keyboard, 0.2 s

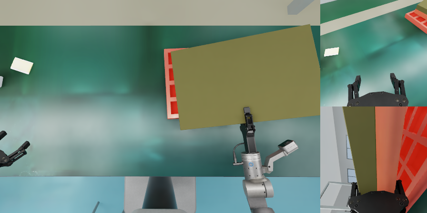R 287 608 52, -11 0 99, 21 98 2, 60. L -439 537 -39, 31 60 74, 92 0 -38, 72. Camera 735, 0 99 11, 100 0 0

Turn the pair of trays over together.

R> d1 r33 w15 i1 q2 l8 x41
